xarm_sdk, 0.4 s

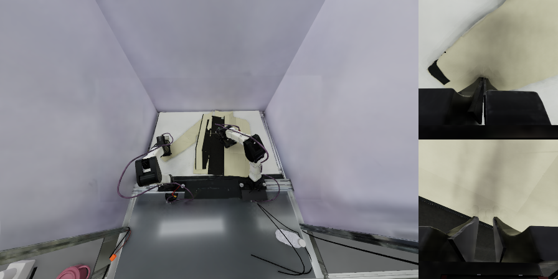R 322 -143 51, 16 -39 -91, -94 -34 -2, 23. L 263 371 26, 41 13 -90, 20 -98 -5, 0. Camera -153 16 959, 51 0 -86, -1 -100 -1
right.set_servo_cartesian([321.8, -142.6, 50.9, -178.7, -24.9, -70.9])
right.set_gripper_position(233)
left.set_servo_cartesian([263.0, 370.9, 25.7, -176.8, -25.1, 10.2])
left.set_gripper_position(0)

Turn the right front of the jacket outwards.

right.set_servo_cartesian([315.3, -144.5, 31.6, -180.1, -24.8, -69.8])
right.set_gripper_position(238)
left.set_servo_cartesian([257.2, 360.7, 16.9, -179.7, -23.1, 11.4])
